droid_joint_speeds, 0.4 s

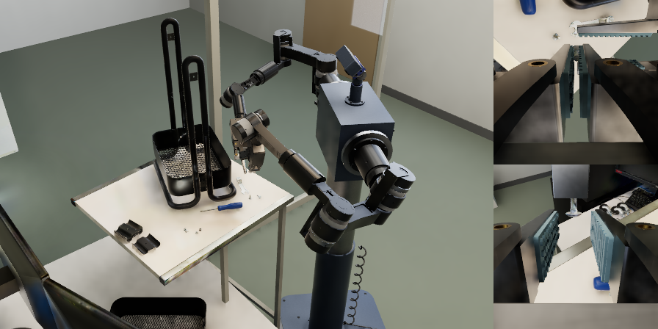R joints -3 37 -100 140 52 -67, 366 4 162, -6 86 -50, 100 7 1, 25. L joints -23 55 -91 56 -77 118, 361 35 185, 2 -50 -87, 6 -86 50, 3. Camera 539 1559 1251, -9 -82 -56, -99 10 0

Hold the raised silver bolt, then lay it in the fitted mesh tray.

[-0.01, 0.03, 0.02, -0.01, -0.02, 0.00, 0.69, 0.00, 0.00, 0.00, 0.00, 0.00, 0.00, 1.00]
